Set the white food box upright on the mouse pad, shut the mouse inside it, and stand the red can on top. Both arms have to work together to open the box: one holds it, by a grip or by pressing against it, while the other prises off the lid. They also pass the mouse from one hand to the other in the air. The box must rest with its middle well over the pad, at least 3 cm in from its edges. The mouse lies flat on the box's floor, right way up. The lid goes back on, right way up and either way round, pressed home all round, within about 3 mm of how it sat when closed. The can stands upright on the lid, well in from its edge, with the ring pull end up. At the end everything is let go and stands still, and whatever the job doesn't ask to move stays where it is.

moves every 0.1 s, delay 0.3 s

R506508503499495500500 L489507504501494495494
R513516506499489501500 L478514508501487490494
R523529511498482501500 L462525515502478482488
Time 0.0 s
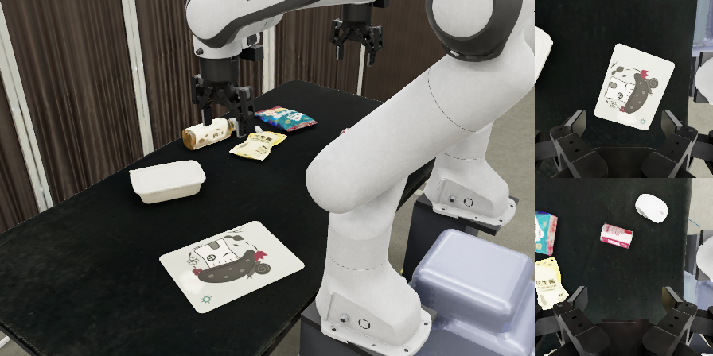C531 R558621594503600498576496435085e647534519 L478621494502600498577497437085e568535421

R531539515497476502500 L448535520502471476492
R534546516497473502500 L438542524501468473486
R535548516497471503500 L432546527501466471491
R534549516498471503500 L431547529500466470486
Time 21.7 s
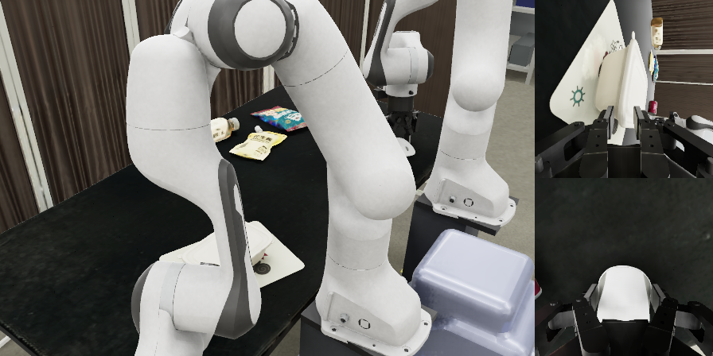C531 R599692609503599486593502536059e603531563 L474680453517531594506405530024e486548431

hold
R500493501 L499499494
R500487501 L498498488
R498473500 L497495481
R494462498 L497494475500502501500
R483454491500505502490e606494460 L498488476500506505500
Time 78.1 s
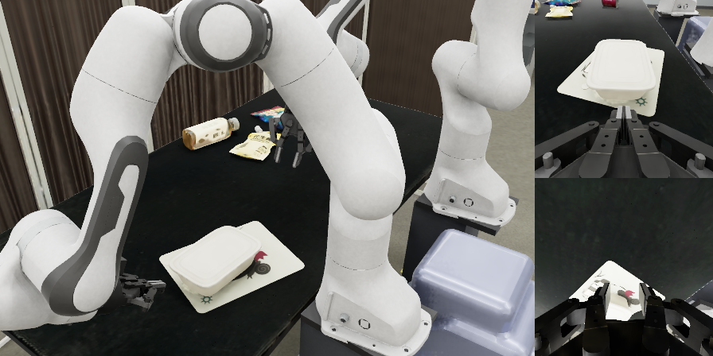C531 R511659530474587457594513468034e611527546 L448675441557552564576497435001e480553442

R547489565502553469521
R542492559503549473520
R536494553503545476511
R532498551503544477510
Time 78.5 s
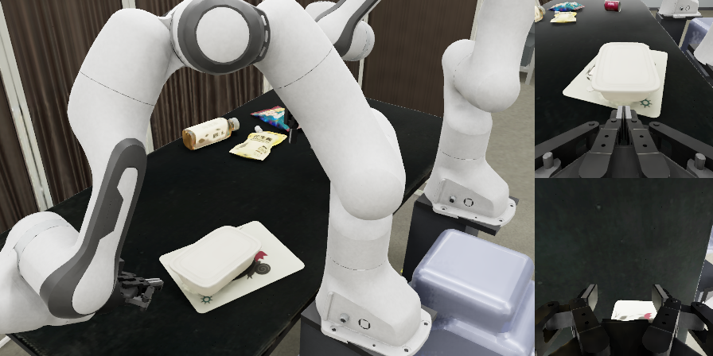C531 R524657550490594467564481425068e620527546 L447675442556550566576500435001e479554441

R530501552503543478500
R530505554504543478500
R530509556504542477500
R529511557504542477500
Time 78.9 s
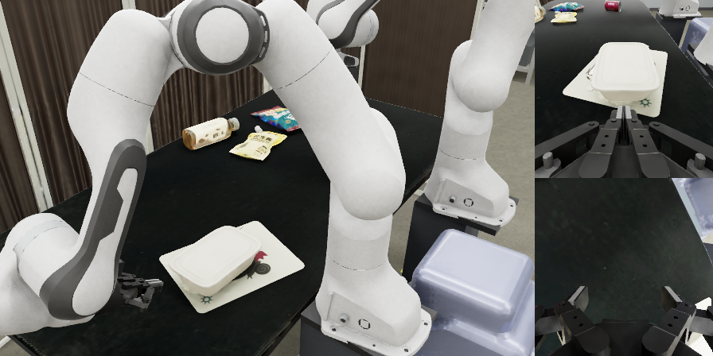C531 R536657567501596471517471406084e623527545 L447675442556550566576500435001e479554441

R529512558503542477500
R527513557503540478500
R526514555503537479500
R523515551503532481500
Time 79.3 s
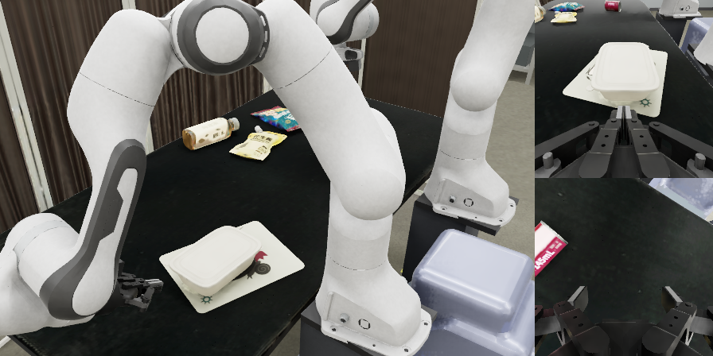C531 R547660583510595471470475408084e618527547 L447675442556550566576500435001e479554441

R521516548503528483500
R519515544502524485500
R518515542502522486500
R513511534502518489500
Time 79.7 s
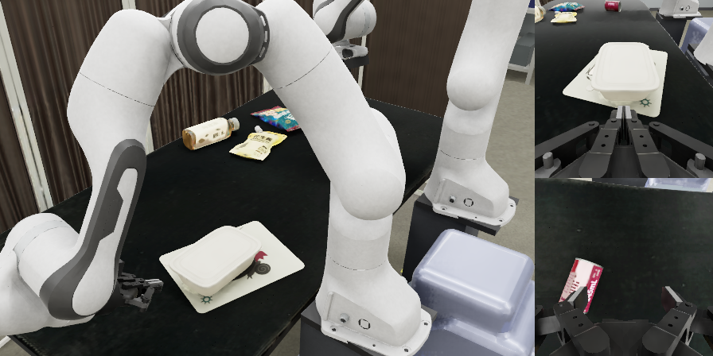C531 R556664598518593467435486425084e609528554 L447675442556550566576500435001e479554441

R509508527502514491500
R504504517502508494500
R500500510501504497500
R499498505501502498500
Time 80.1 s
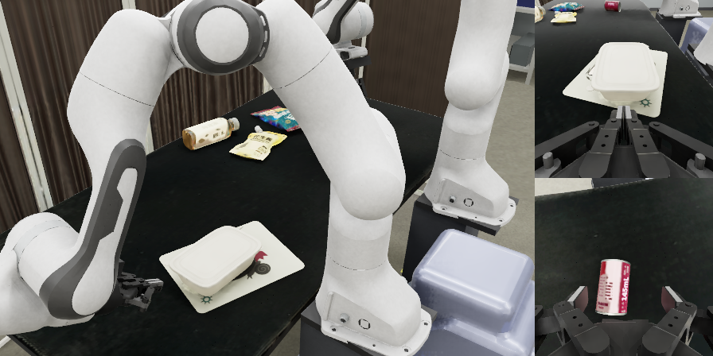C531 R561668608522591464421495439084e602530560 L447675442556550566576500435001e479554441

R498496504
R498496503
R499496503
R499497502
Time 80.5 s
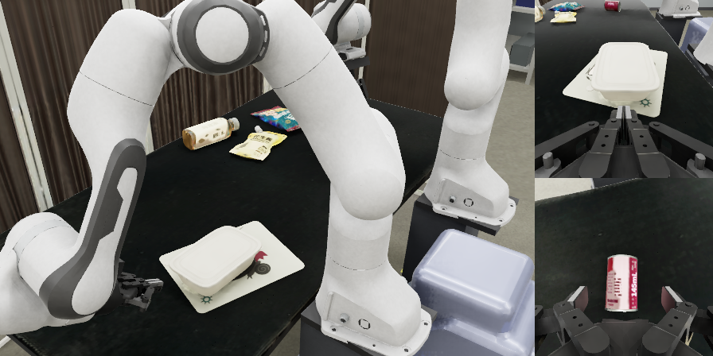C531 R563670611524590463417499444084e599532562 L447675442556550566576500435001e479554442

R499498501
hold
hold
hold
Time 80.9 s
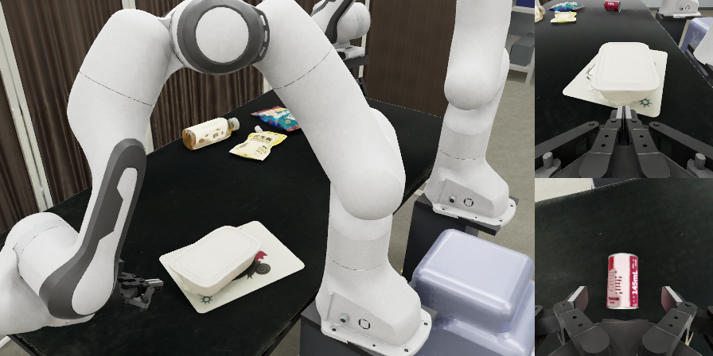C531 R562669612525590463417500444084e599532562 L447675442556550566576500435001e479554442

hold
R501507499
R503516498
R505528497
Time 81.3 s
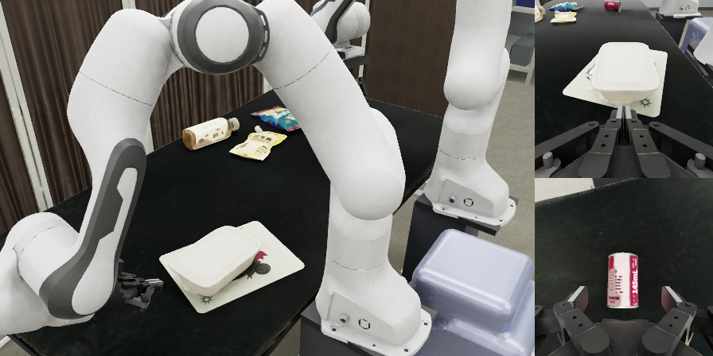C531 R562669612525590463417500444084e599532562 L447675442556550566576500435001e479554442

R506539497500501501500
R505545496
R504546494
R503542493500500503500
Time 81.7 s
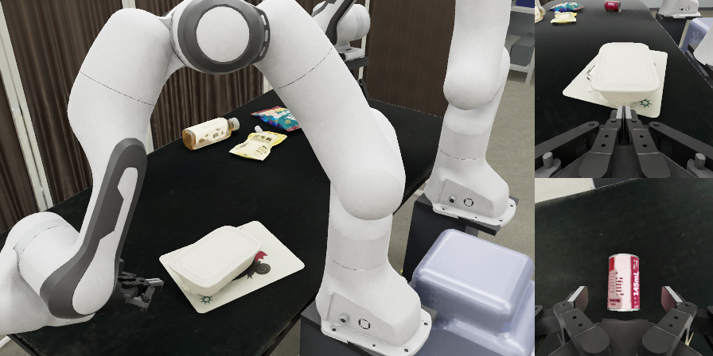C531 R563671612526589463417501445084e597533563 L447675442556550566576500435001e479554441

R502537492500500504500
R500529494501500504500
R499522496501500505500
R498515498501500505500
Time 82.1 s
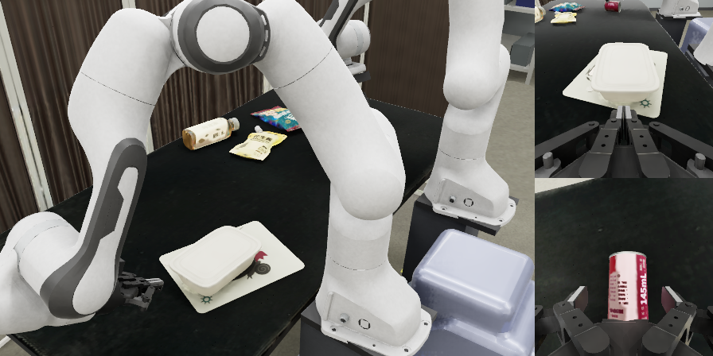C531 R566681610527589463416503445084e592535567 L447675442556550566576500435001e479554441

R497510499501500505500
R497508500501500505500
R497508500501500505500
R497508499500500505469
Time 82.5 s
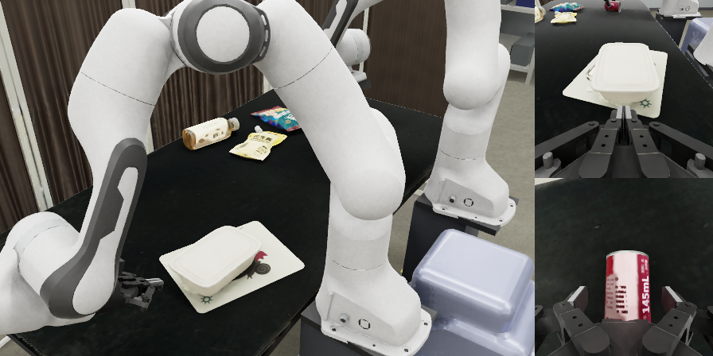C531 R566686609528589463417503445084e589537568 L447675442556550566576500435001e479554441

R497508499500500505469
R499507499500500504472
R500505500500500502483
R500503501500500501492
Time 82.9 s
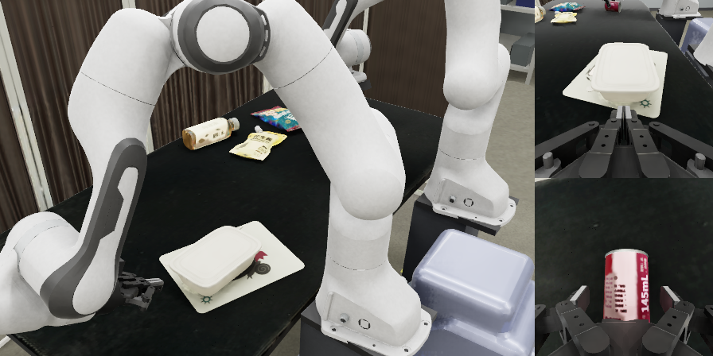C531 R566687608526589463416502445076e589537569 L447675442556550566576500435001e479554441

hold
hold
hold
hold
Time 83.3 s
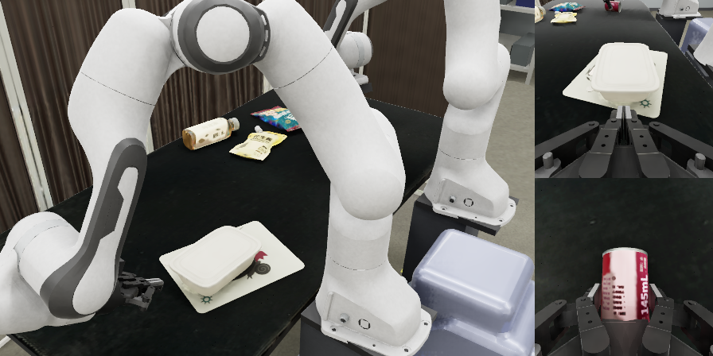C531 R566689608524590463416500445053e589538569 L447675442556550566576500435001e479554441

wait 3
R500499501500500500460
R500499501500500500460
R500499501500500500460
R500499500500500500460
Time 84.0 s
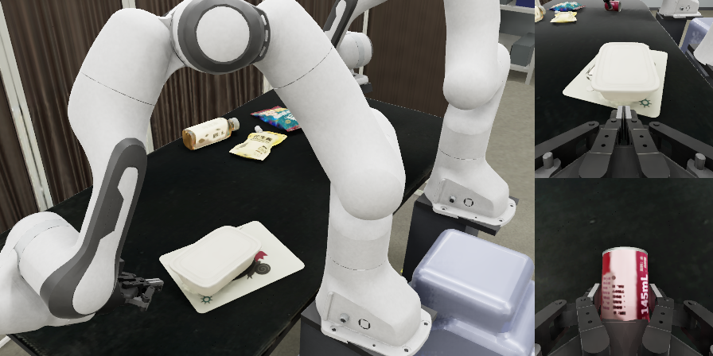C531 R566689608524590463416499445052e589538569 L447675442556550566576500435001e479554442

R500499500500500500460
hold
hold
hold
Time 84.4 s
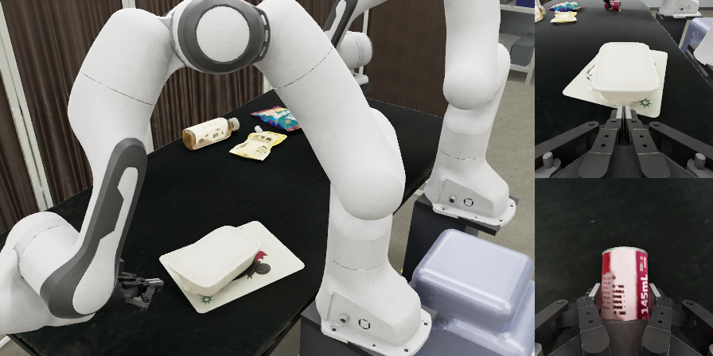C531 R566689609524590463416499445051e589538569 L447675442556550566576500435001e479554442

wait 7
R499490499
R499482499
R496472493501494500490
R493463486501489500490
R489461475501479501490
R486463466502472502490
R484467457502465502490
R483470453503462503490
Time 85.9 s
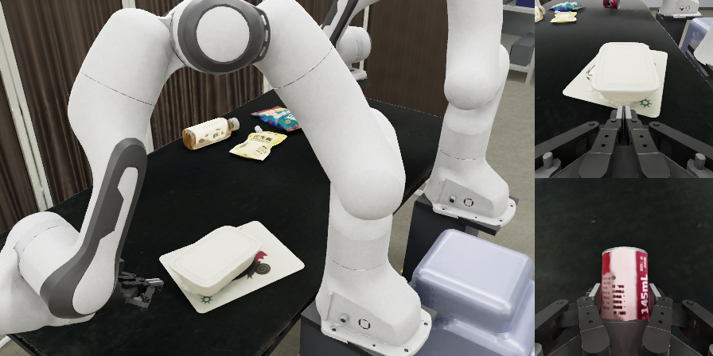C531 R563684608524591466420499440051e591536566 L447675442556550566576500435001e479554442

R483472452503460503490
R484473454503459503490
R483473454504460505490
R481474454504461506490
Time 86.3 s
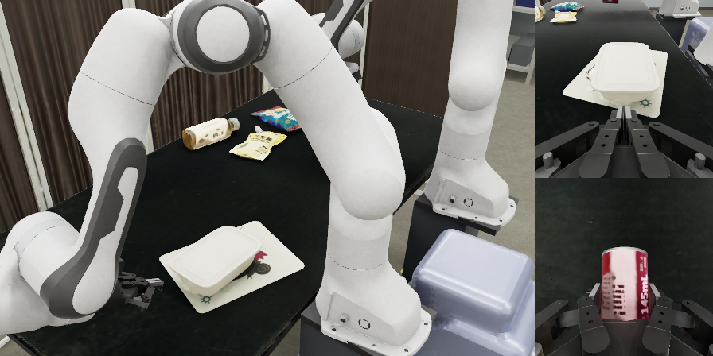C531 R555676598531592477444498417051e597531557 L447675442556550566576500435001e479554442

R476475449503462510490
R471477445502464513490
R466479439501465518490
R462480435500467520490
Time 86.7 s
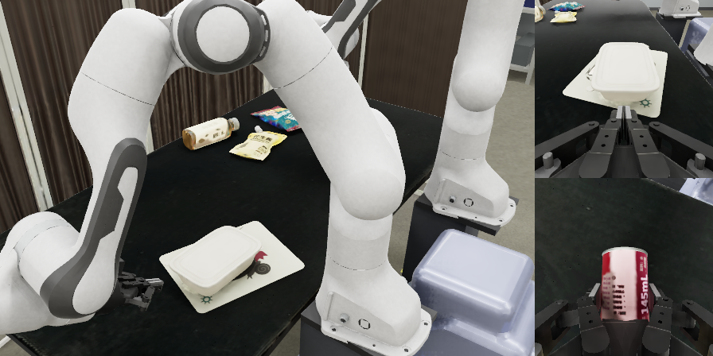C531 R546669583532594491480497402051e604528550 L447675442556550566576500435001e479554442

R460481430498469522490
R459482428496470523490
R459485429493472525490
R460487431490474525490
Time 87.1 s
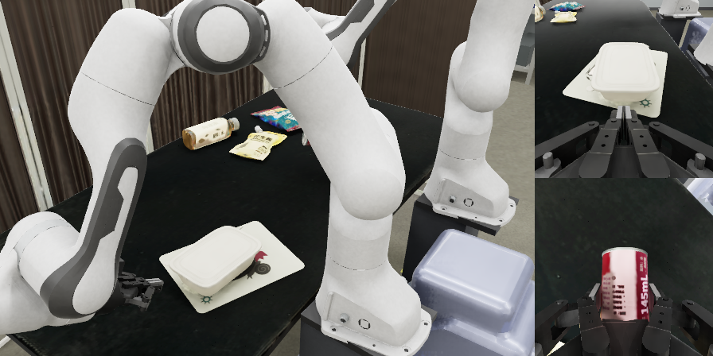C531 R533663565518598500517497401051e612527544 L447675442556550566576500435001e479554442

R461491434487475526490
R461493436485476527490
R460495438484477527490
R459498439484478526490
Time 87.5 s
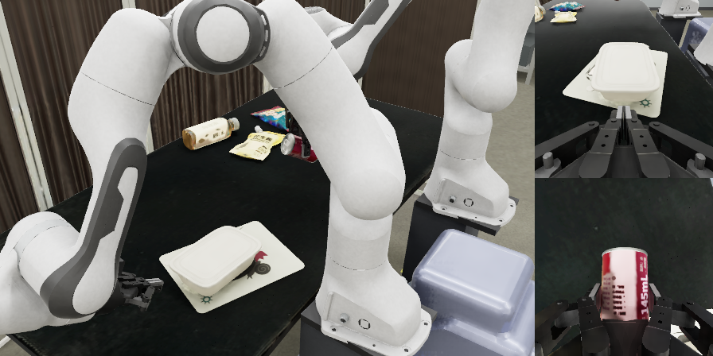C531 R518659542494600493545496411051e615527542 L447675442556550566576500435001e479554442

R458502442485480524490
R453503441485481523490e451508478
R448504441485483521490e447510473
R446506440485485519490e445513472
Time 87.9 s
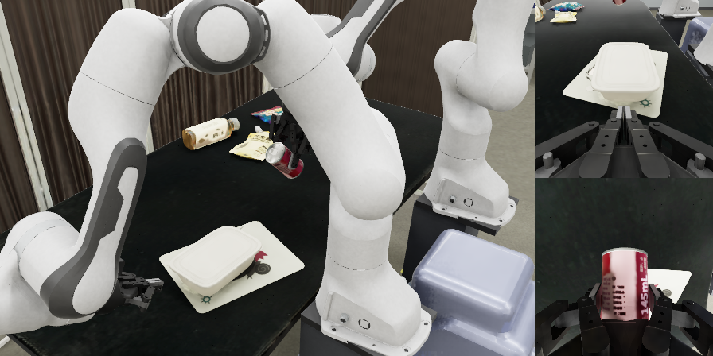C531 R508656523473591470565494424051e612527542 L447675442556550566576500435001e479554442

R447508439484486516490
R450510441484488514490
R454511444485489512490
R457511446485490511490
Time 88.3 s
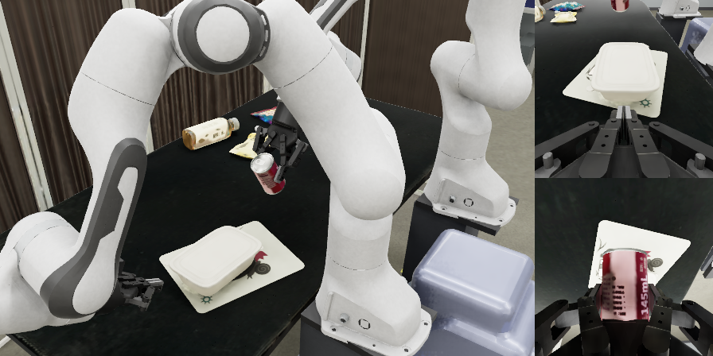C531 R498656507461579452576497435051e602529537 L447675442556550566576500435001e479554442

R458510446485490511490
R458509446484490511490
R460508449484491510490
R462508453485492510490
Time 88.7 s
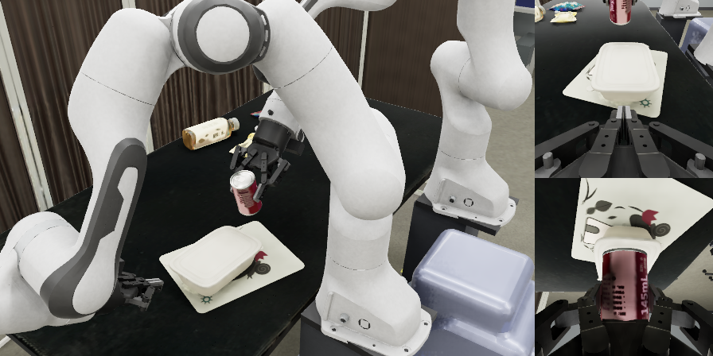C531 R486658491458565436583498444051e589533531 L447675442556550566576500435001e479554442

R469507463488494508490
R475505471490495506490
R483502481493497503490
R489499488494498502490
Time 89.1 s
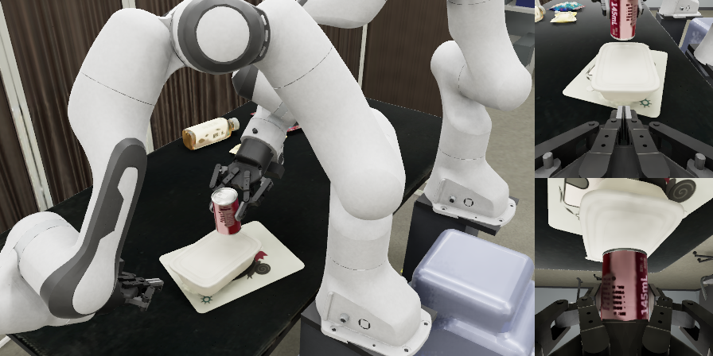C531 R477660477459551425588500452051e578539527 L447675442556550566576500435001e479554442

R493497493495499501490
R496496495496499501490
R497496495496499501490
R498496495496499500490
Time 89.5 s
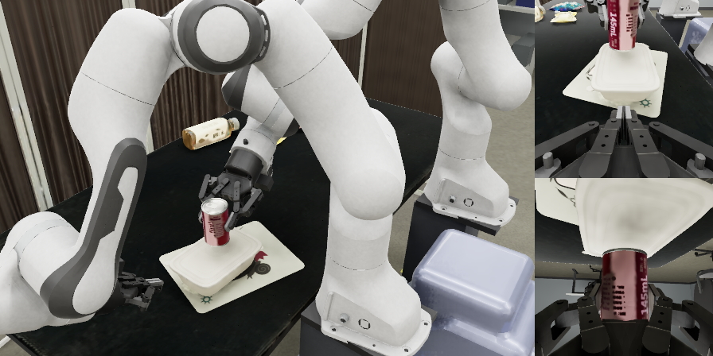C531 R472662473459547422589501454051e573543525 L447675442556550566576500435001e479554442

R498497496497499500490
R499499497
hold
hold
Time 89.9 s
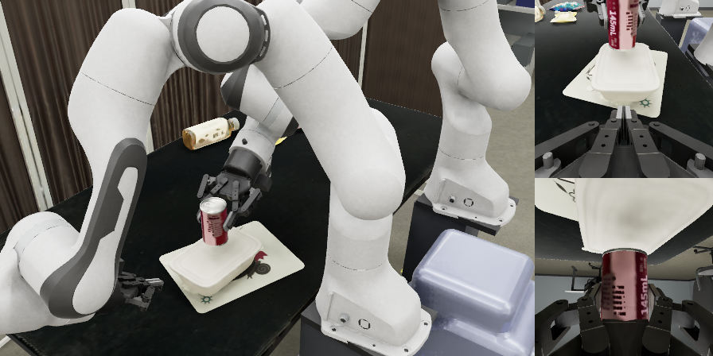C531 R472661472459545421589501455051e572544525 L447675442556550566576500435001e479554442

hold
hold
hold
hold
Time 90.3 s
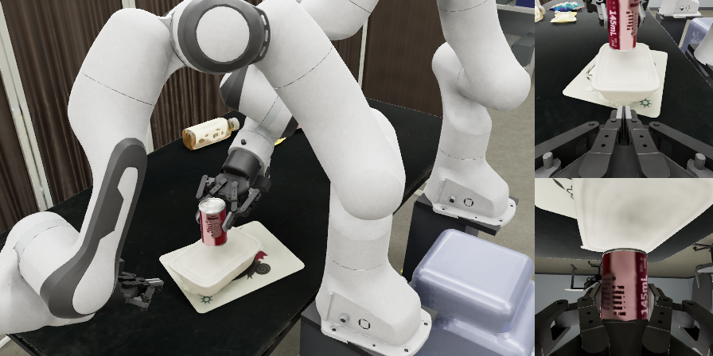C531 R471661471460544420589500455051e571544525 L447675442556550566576500435001e479554442

R500505501
R500510501
R500516501
R499519501
R498519501
R498517500
R497512500
R497509500
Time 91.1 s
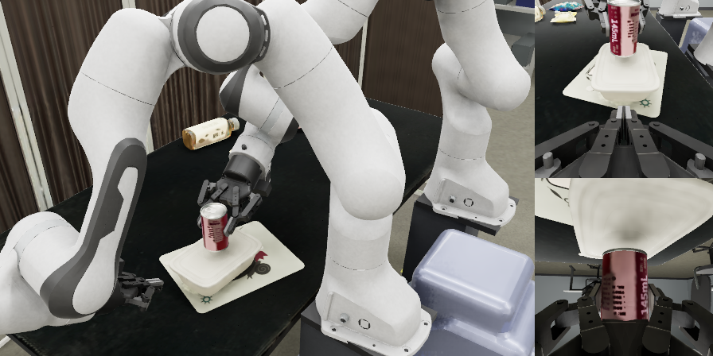C531 R472665471461544420590500456051e569546525 L447675442556550566576500435001e479554442

R497504500
R498502500
hold
hold
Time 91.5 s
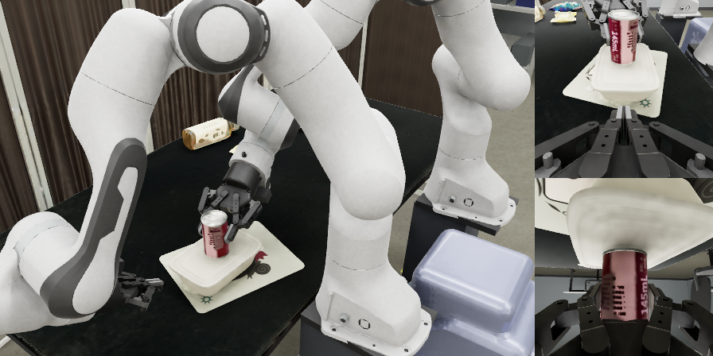C531 R472669471461545420590500456051e567548524 L447675442556550566576500435001e479554442

hold
hold
hold
hold
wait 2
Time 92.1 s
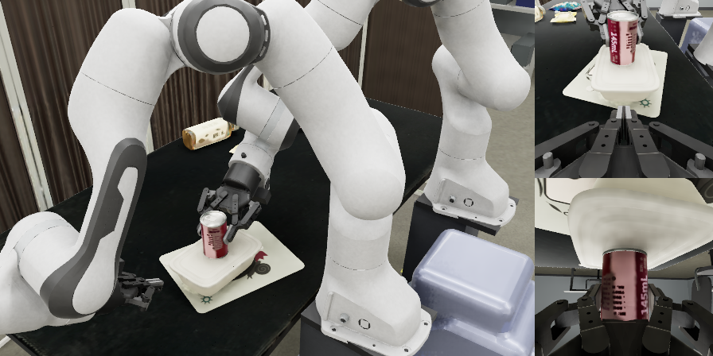C531 R471669471460544420590500456051e567548524 L447675442556550566576500435001e479554442

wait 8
R500500500500500500517
R500499500500500500517
R500497501500500500531
R501495502500500500525
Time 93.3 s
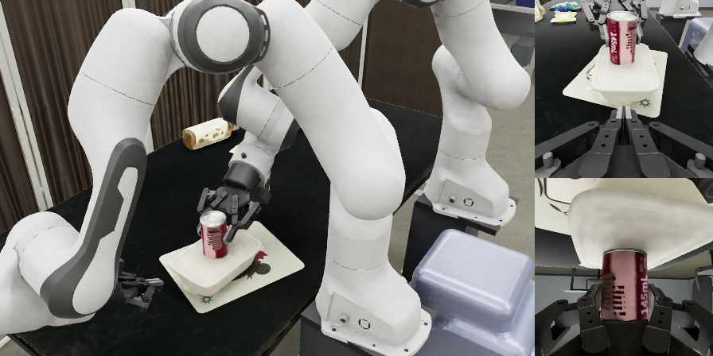C531 R471669471460544420589500455051e567548524 L447675442556550566576500435001e479554442

R504491508500500500519
R507487513500500500509
R512480522
R518474528
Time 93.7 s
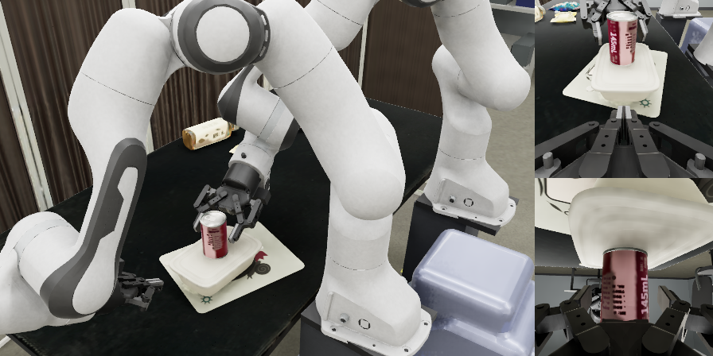C531 R471669471460544420589500455079e567548524 L447675442556550566576500435001e479554442

R524467533
R527463535
R527465530
R526470523
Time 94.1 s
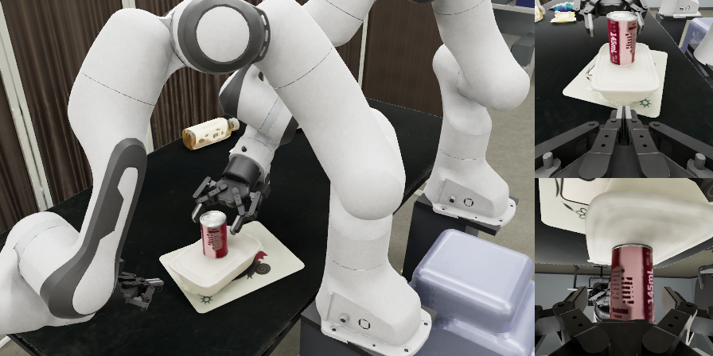C531 R471666476458543420589501454085e569546526 L447675442556550566576500435001e479554441

R523479514500499497500
R519487507500499496500
R517493504500498496500
R514496503500498496500
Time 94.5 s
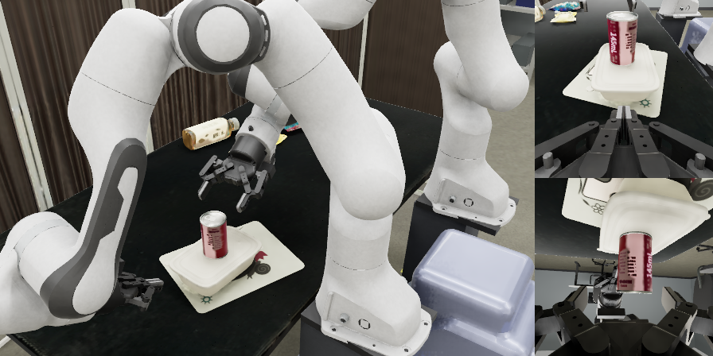C531 R474658484457543420589503454085e574541530 L447675442556550566576500435001e479554441

R513497503500498496500
R512497503500499496500
R510496503500499497500
R507496502
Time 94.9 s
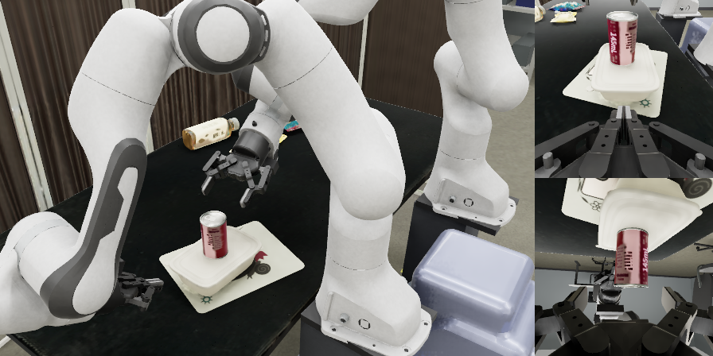C531 R476656485457542420589503454085e577539532 L447675442556550566576500435001e479554441

R504497500
R502499499
hold
R499502499
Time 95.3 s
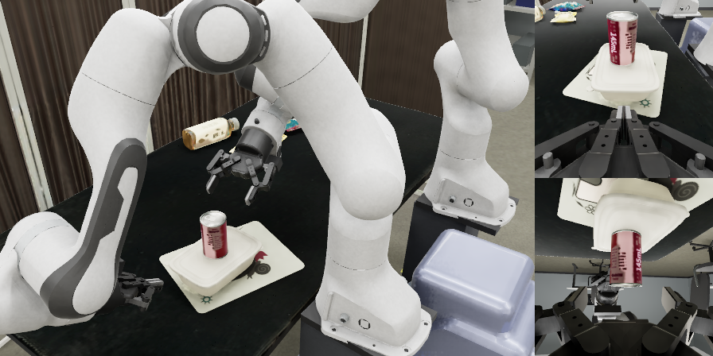C531 R478656486459543420589500455085e578538532 L447675442556550566576500435001e479554441

R498502499
R498502500
R498502500
R498502501
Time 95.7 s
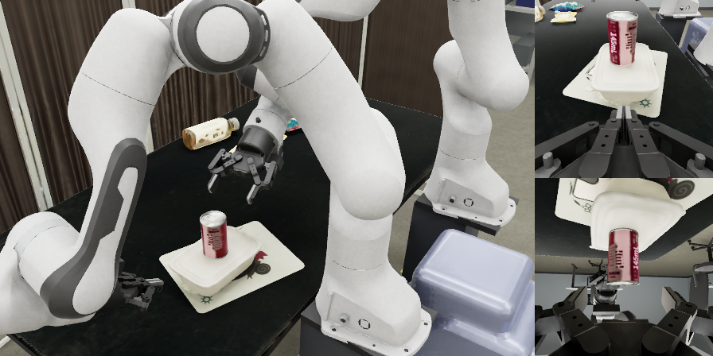C531 R479655485460543420589500455085e579537532 L447675442556550566576500435001e479554441

R498502500
R498502500
R498502500
R498502500
R498502500
R498502500
R498502500
R498501500
R498501500
R498500500
R498500500
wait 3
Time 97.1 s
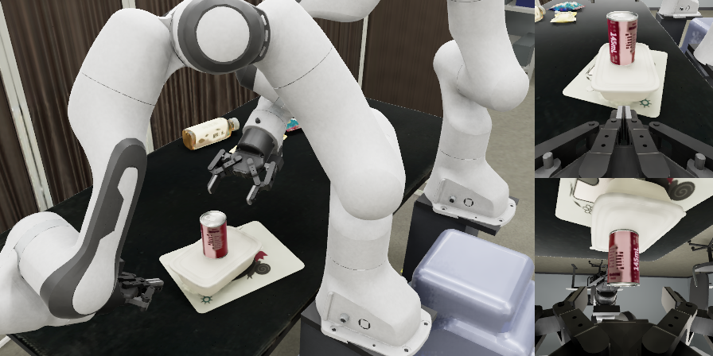C531 R479655485460544420589500455085e579538532 L447675442556550566576500435001e479554441

hold
L500500500500500500540
L500500500500500500540
L500500500500500500540
L500500500500500500540
